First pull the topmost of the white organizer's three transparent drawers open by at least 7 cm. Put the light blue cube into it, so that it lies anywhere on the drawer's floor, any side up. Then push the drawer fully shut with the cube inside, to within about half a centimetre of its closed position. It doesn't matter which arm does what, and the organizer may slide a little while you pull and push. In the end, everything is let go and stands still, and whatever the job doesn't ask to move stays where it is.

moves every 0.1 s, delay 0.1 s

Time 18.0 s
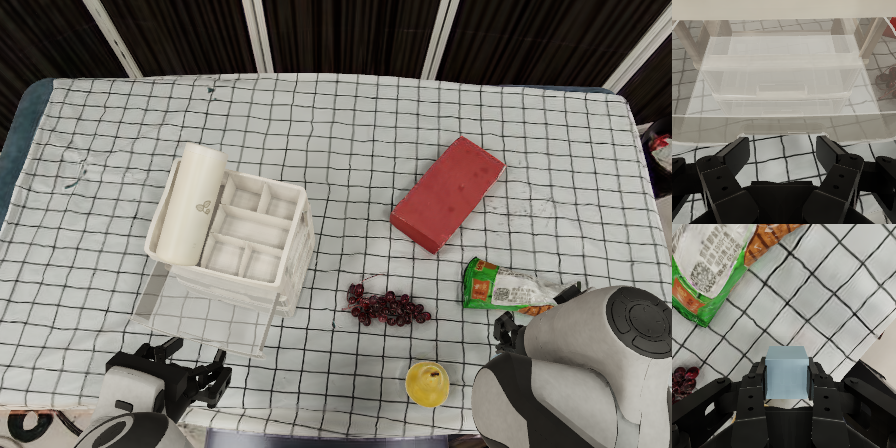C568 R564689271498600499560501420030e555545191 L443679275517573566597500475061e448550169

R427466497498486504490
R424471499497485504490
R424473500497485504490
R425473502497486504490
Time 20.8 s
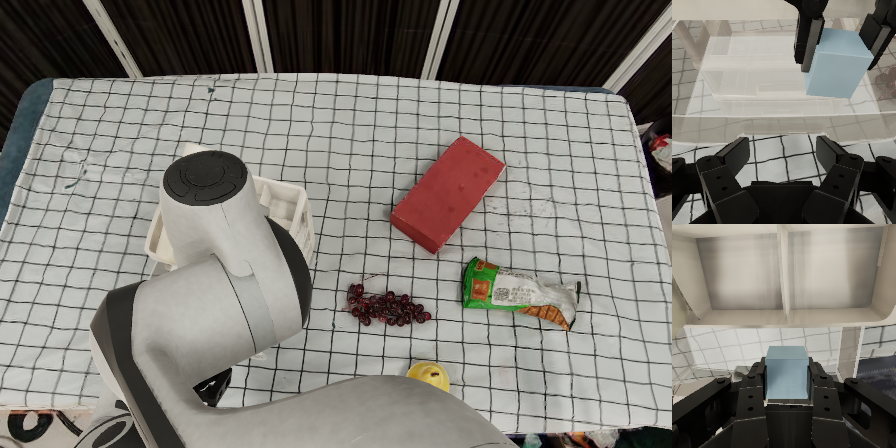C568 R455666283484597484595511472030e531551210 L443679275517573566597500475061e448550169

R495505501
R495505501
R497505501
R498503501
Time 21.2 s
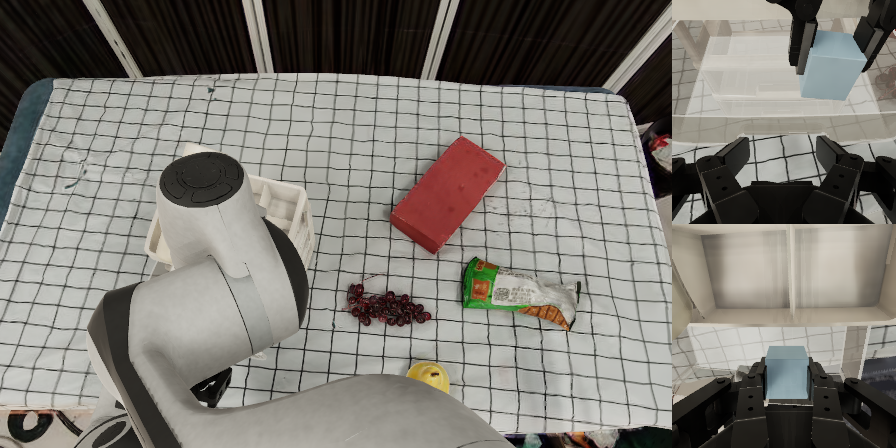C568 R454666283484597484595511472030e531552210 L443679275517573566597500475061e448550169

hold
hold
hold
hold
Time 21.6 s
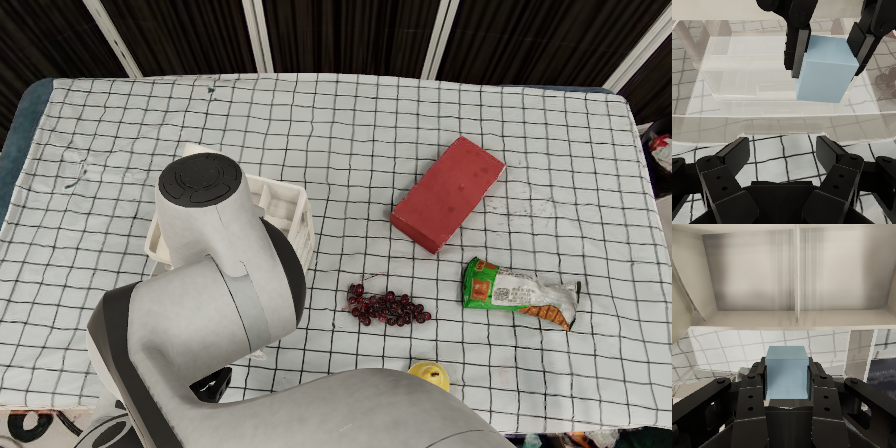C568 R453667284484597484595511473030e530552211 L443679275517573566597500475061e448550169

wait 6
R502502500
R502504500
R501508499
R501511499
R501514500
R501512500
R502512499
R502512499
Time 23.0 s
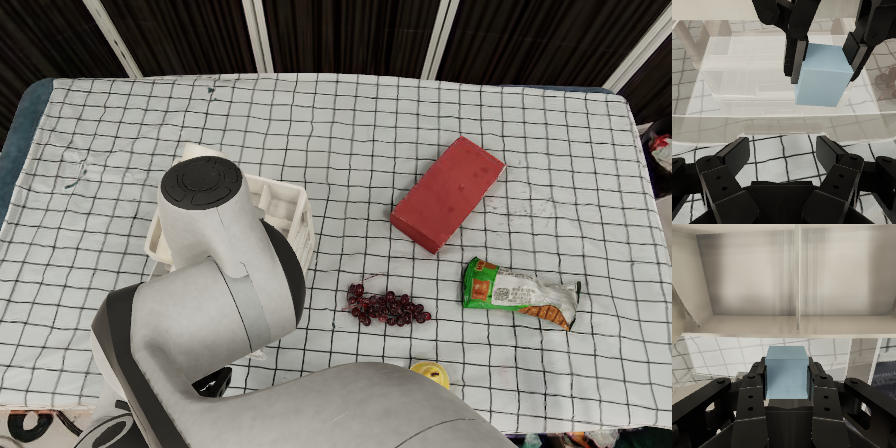C568 R453669284484597483596511473030e530553212 L443679275517573566597500475061e448550169

R501511499
R501510499
R501509499
R501507498500500500522
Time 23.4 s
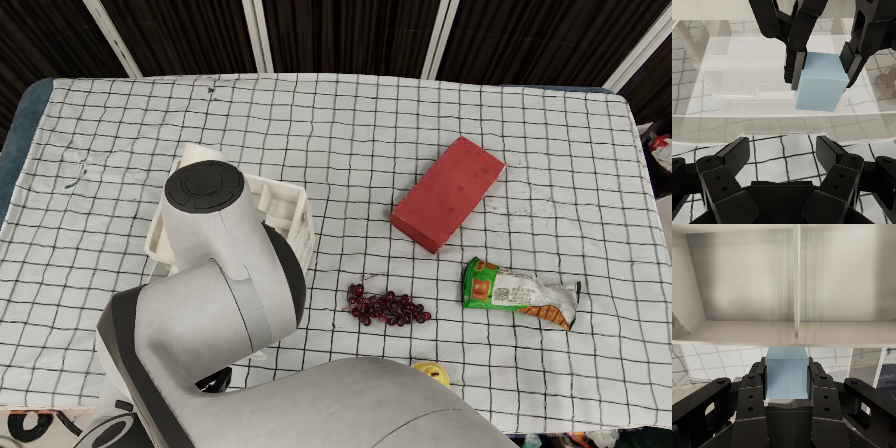C568 R453672284484597483596511473030e529553213 L443679275517573566597500475061e448550169

R501505498500500500522
R501504498500500501522
R501503499501501501515
R501503499501501501507
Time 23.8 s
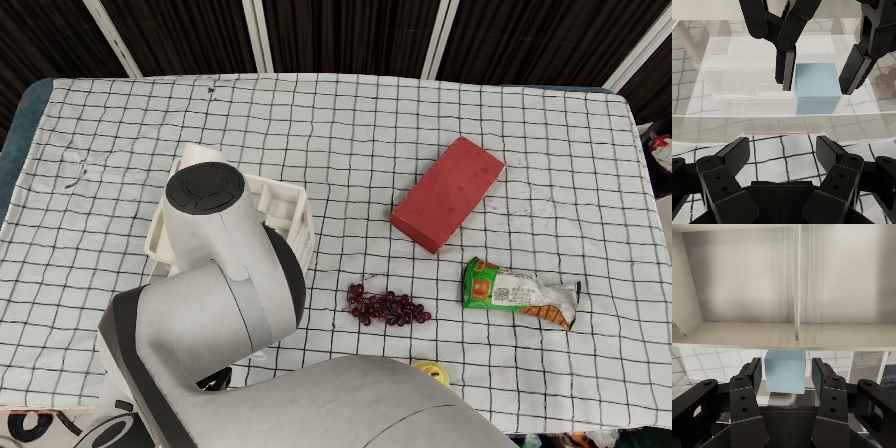C568 R453672284484597483596511473048e529554213 L443679275517573566597500475061e448550169

R501503498
R501502498
hold
hold
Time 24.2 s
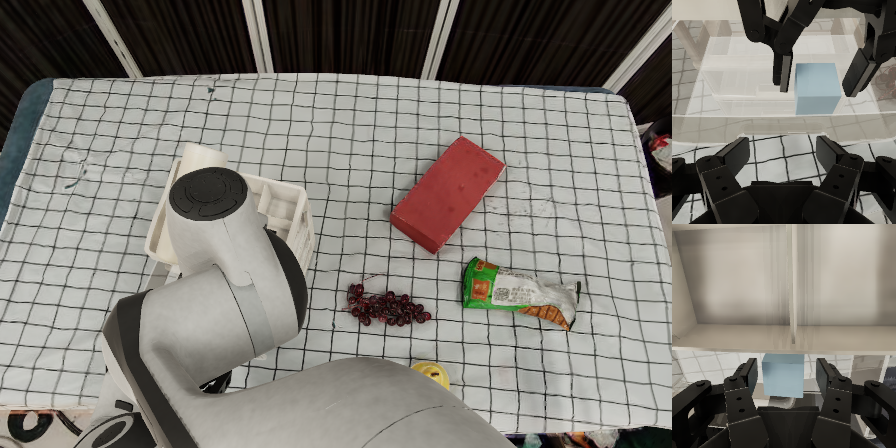C568 R453673284484597484596511473052e529554213 L443679275517573566597500475061e448550169

R500498499
R500498499
R500498499
R500498499
R500498499
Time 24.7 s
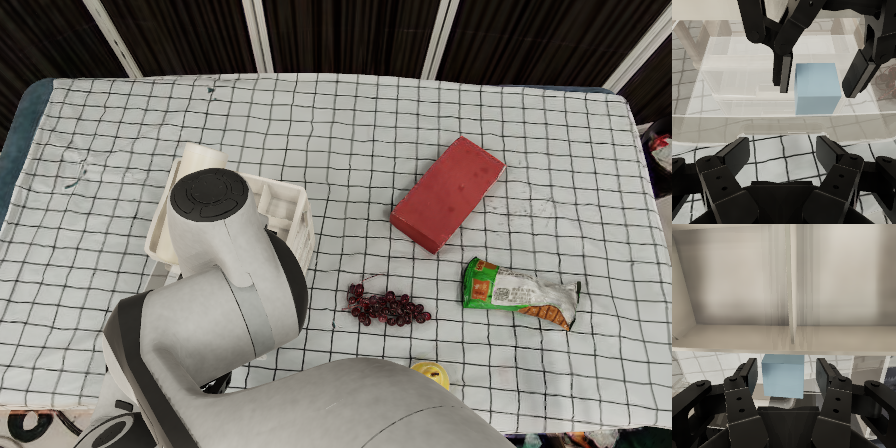C568 R453674284484597484595512473052e529554213 L443679275517573566597500475061e448550169

R501498499
hold
hold
hold
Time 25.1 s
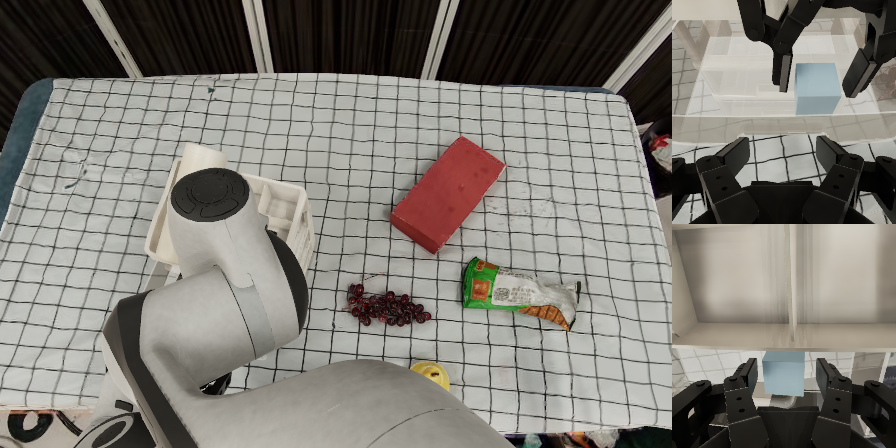C568 R453673284483597484595512472052e529553213 L443679275517573566597500475061e448550169

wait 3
R500495501
R500489500
R500474500
R500461499
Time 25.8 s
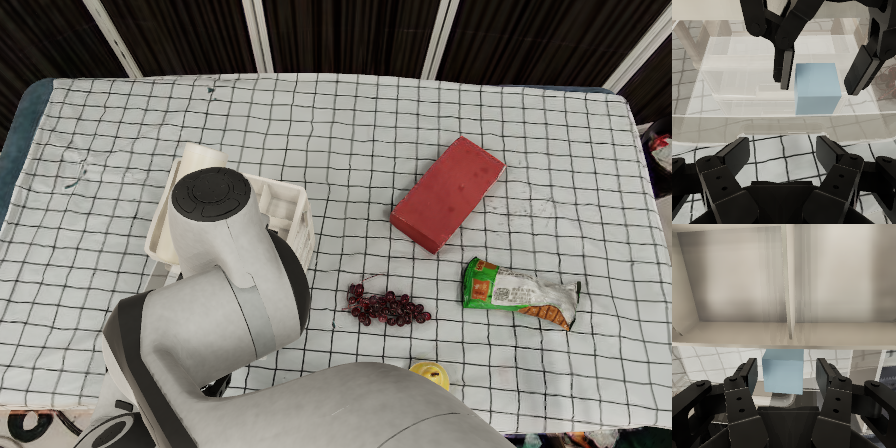C568 R453672284483597485595513472052e530553212 L443679275517573566597500475061e448550169

R500464498
R505461499 L500500502
R510460499 L501500504
R522465499497501498500 L503499510
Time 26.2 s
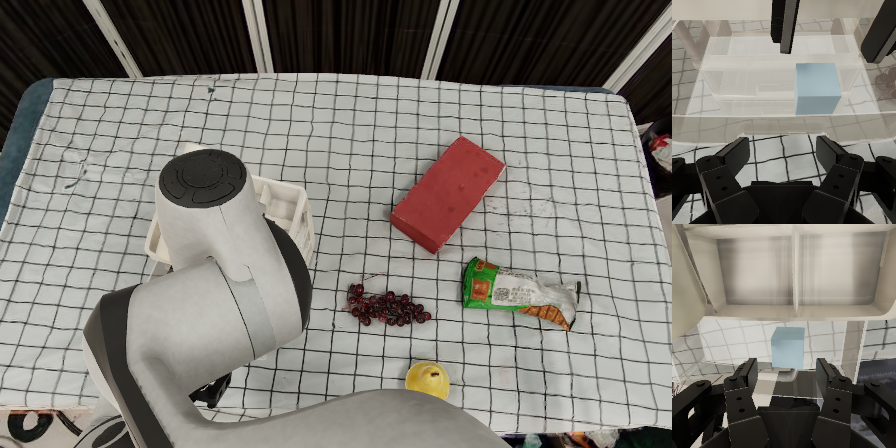C568 R454661283482597486595514473052e533550207 L443679275517573566597500475061e448550169

R531469499498501498500 L504499516
R541479499 L506499523500500500486
R548488497 L508500529500500500486
R552494495499500497500 L508501531499500500490e509494539
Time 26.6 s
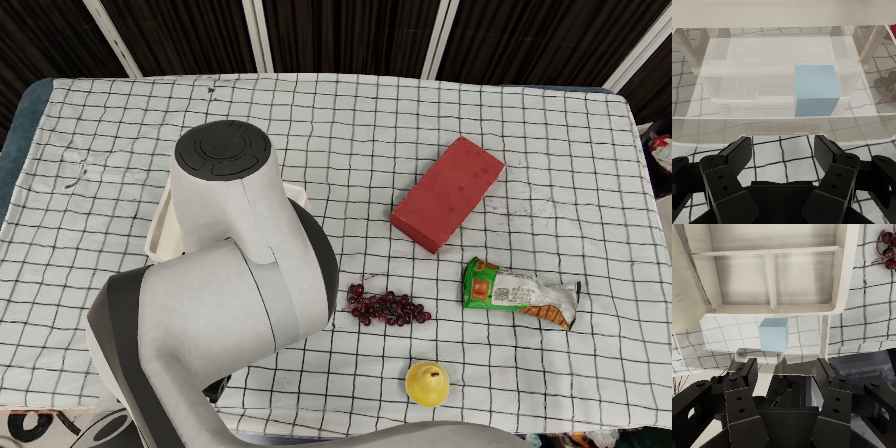C568 R462653284482597486595513473052e537548202 L444679277518572567597500474053e448549171

R553497494500499496508 L506503530e508495541
R553497493502499494508 L505505529
R554496493504499493507 L505505528
R542496494503499494500 L504505522
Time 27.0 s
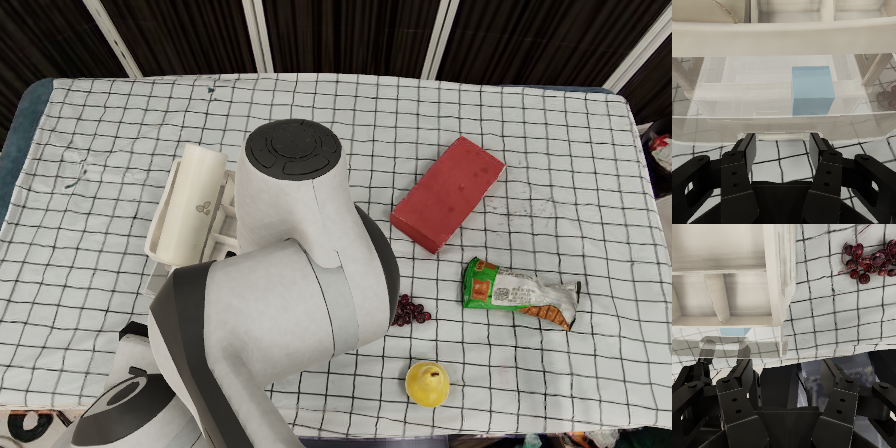C568 R476652284484598487595512472060e542546196 L446678285518572567597500474048e450548179

R542495495504499494511 L503505520
R545496497505499493510 L503505519e500498529
R551496498506499492510 L503505520e501499529
R541497499505499493500 L502505516
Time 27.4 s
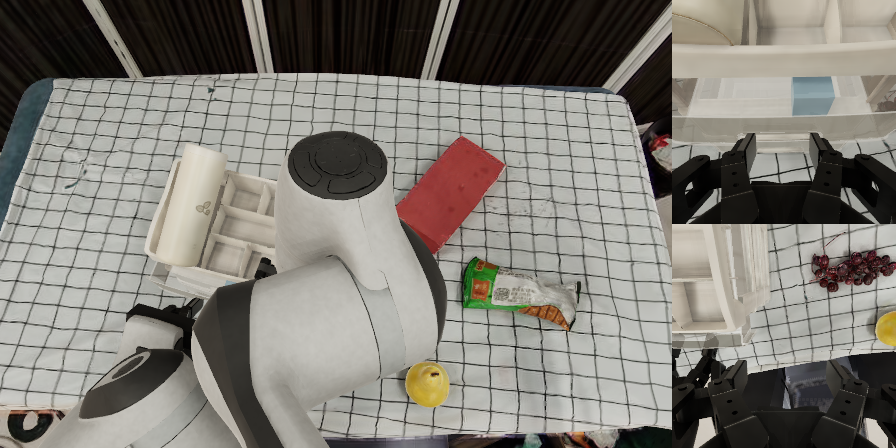C568 R488652283489599490596508473070e546545190 L448678290518572567597500474048e451548185

R542497500506499494508 L502505516
R544497500506499494508 L502505516
R542497501506499494506 L502505515
R542496501506499494505 L502504515e499499522
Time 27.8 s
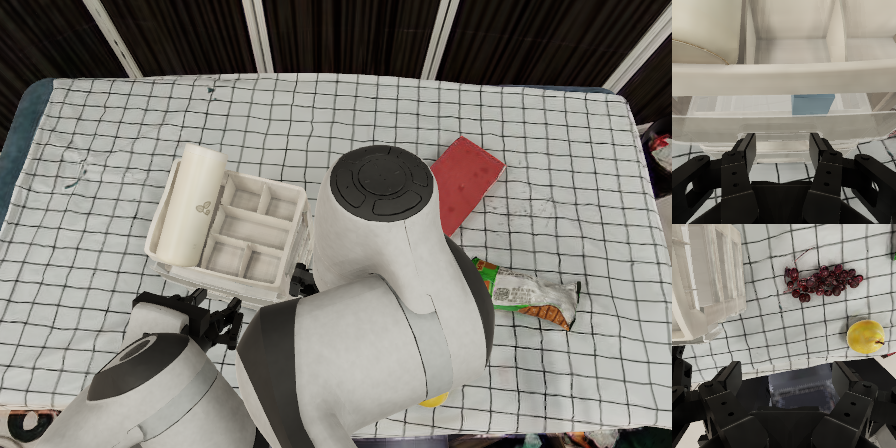C568 R500651282494600494596504474079e549544184 L449678294518572567597500474048e452548189

R541496501506499494505 L502504514e500500521
R533496501505499495505 L501504512
R527497502504500496500 L501504510
R517497503503500497500 L500504507
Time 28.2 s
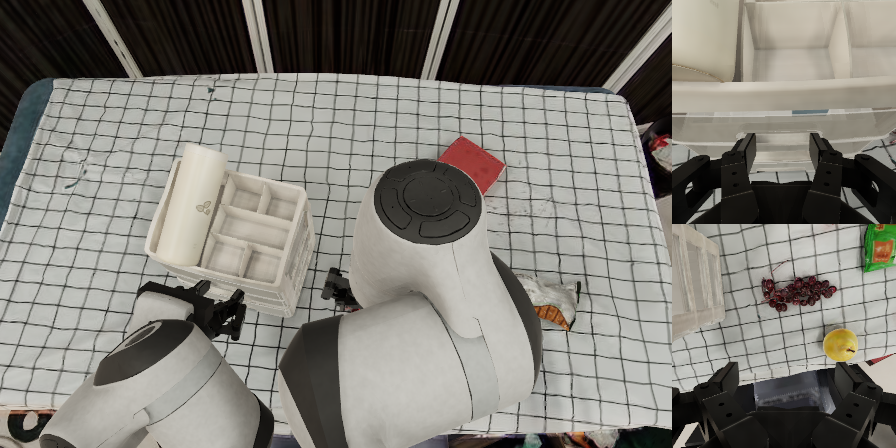C568 R510651281498600497597501474084e551544179 L449678297518572567596500474048e452548192

R511498504503499498500 L500503506e499500511
R507498504502499498500 L500502505e498500510
R506498504 L501502505
R506498505 L501502505
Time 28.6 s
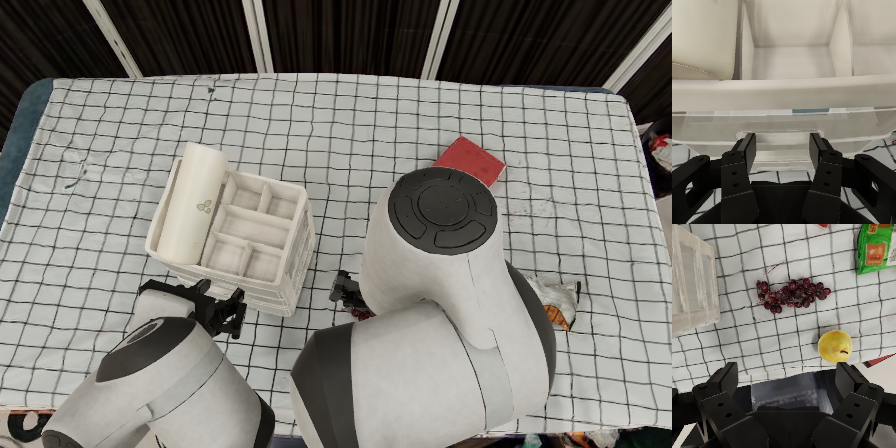C568 R512651281498600498597501474085e552544177 L449679297518573566596501473048e453548193

R506498505 L501501505
R505498504 L500501500
R502498503 L498500495
L496499484
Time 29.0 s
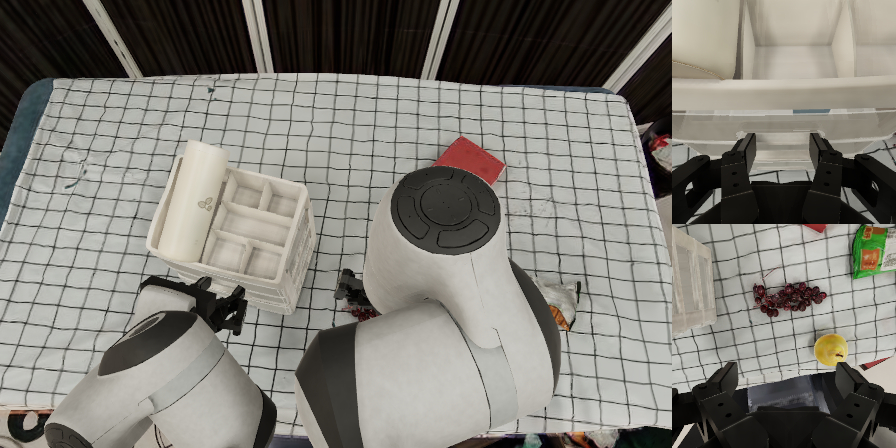C568 R513650282500600500597500475085e552544177 L449679298518573566597500474048e452548194

R498499500 L493498474
R497499500 L490497466e515507453
L488495463e517509445
L487492466502500502500
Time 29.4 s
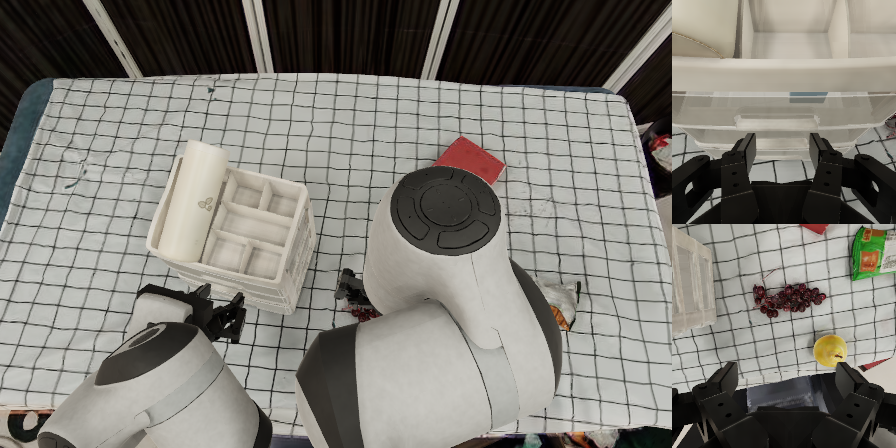C568 R513650282500600500597500476085e552544177 L449680293518575564597498474048e452548191

L489491473504500502500
L490490477504500501500
L491491481504500500500
L491492483504500499500
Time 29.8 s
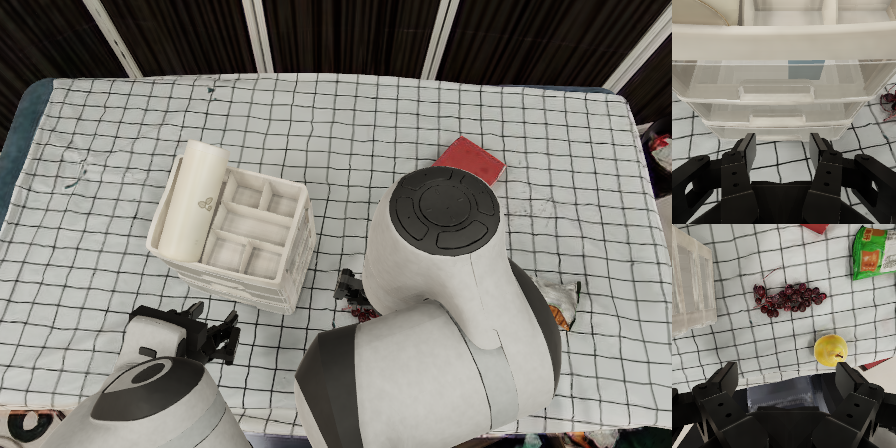C568 R513650282500600500597500475085e552544177 L447679287517575564597500475048e455549181

L492493484503500499500
L493494484503501499500
L493494485503501499537
L493494485503501499537e494505472
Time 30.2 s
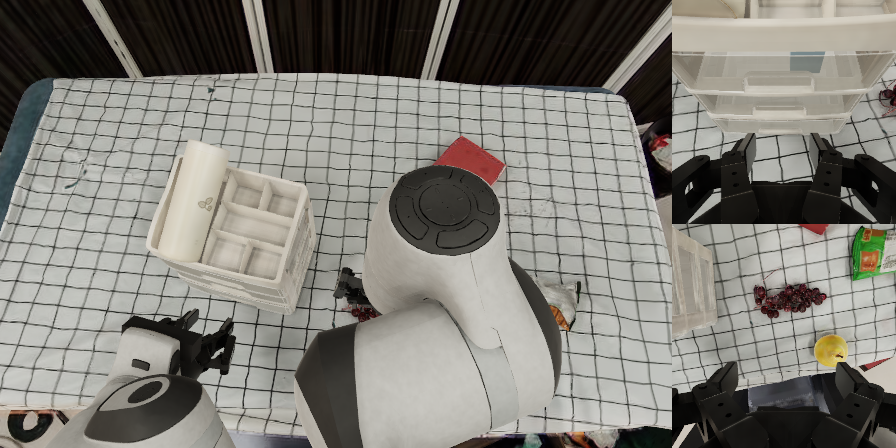C568 R513650282500600500597500475085e552544177 L446678284516575564597500475050e455550176

L494494488503501499533e494504476
L495495490503501499525
L496496492502501500517
L496497493502500500508
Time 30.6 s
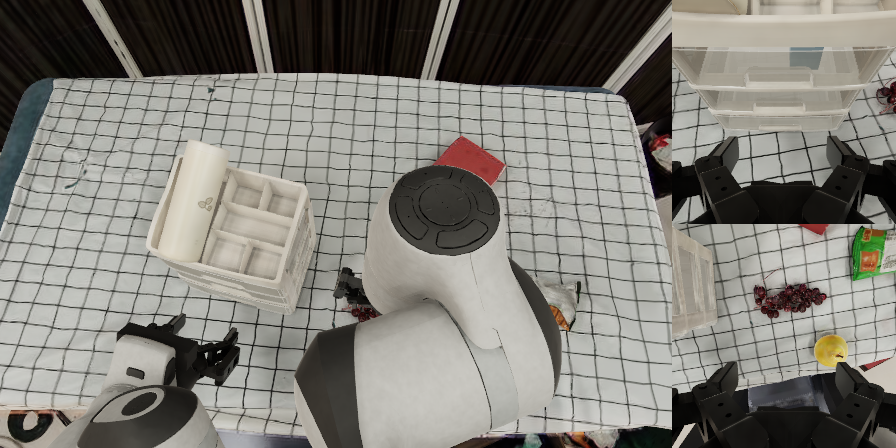C568 R513650282500600500597500475085e552544177 L446677282517574565597500475081e453550173

L495497494
L495497494
L496497494
L498497496
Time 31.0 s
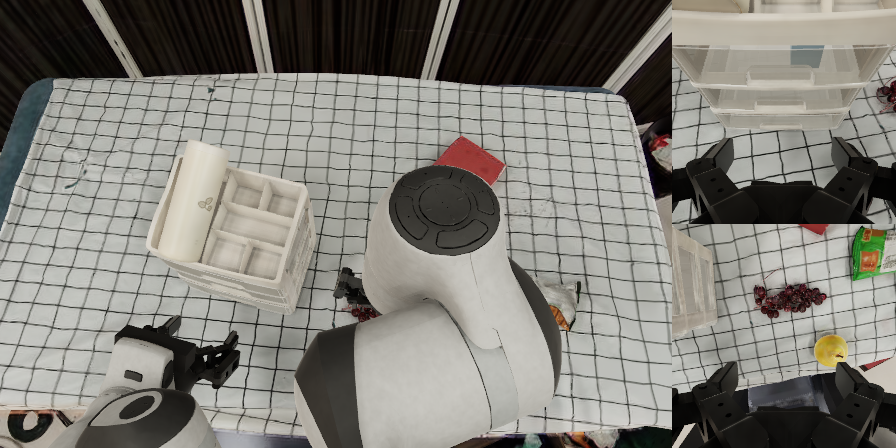C568 R513650282500600500597500475085e552544177 L445677281517574565597500475085e453551172

L499498498
hold
hold
hold
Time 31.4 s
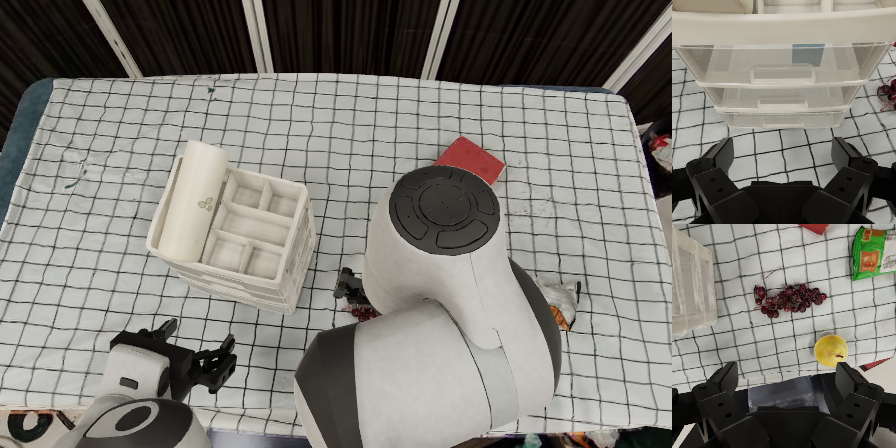C568 R513650282500600500597500475085e552544177 L444676280516573566597501475085e453552169

L502501501
hold
hold
hold
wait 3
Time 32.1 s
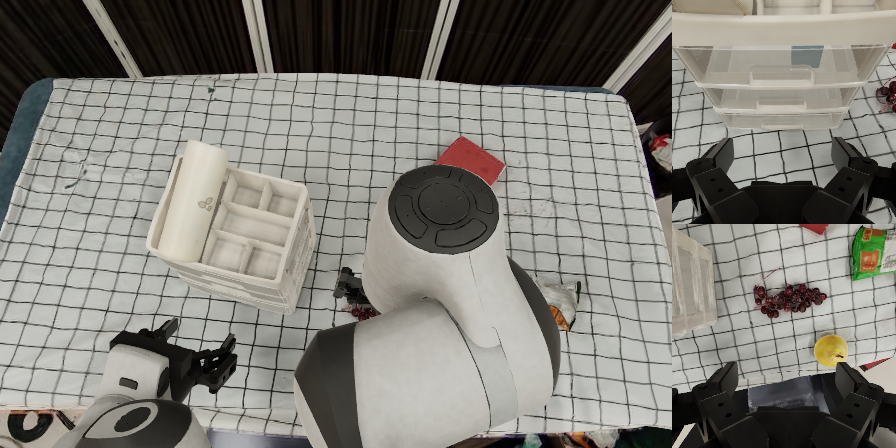C568 R513650282500600500597500475085e552544178 L445676280517573566597500475085e453552169

hold
hold
hold
hold
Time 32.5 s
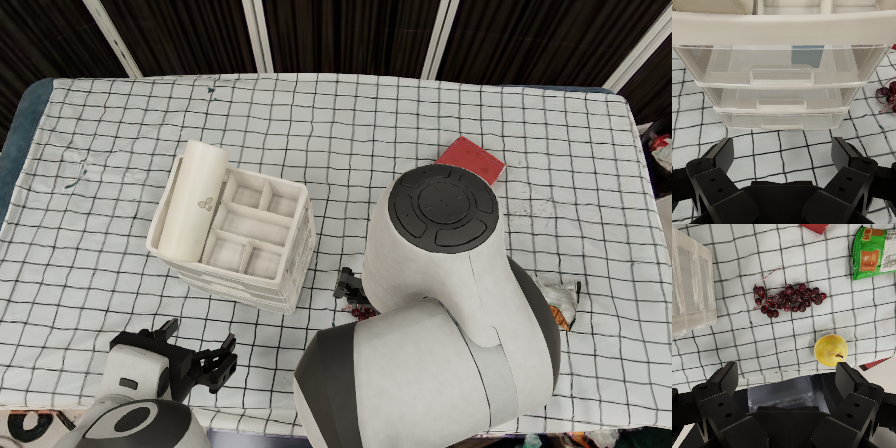C568 R513650282500600500597500475085e552544178 L445676280517573566597500475085e453552169

hold
hold
hold
hold
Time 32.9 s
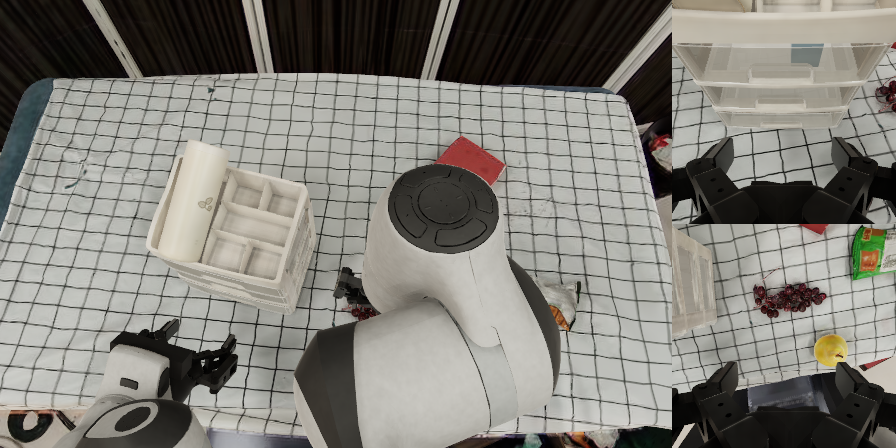C568 R513650282500600500597500475085e552544178 L445677280517573566597500475085e453551169

done
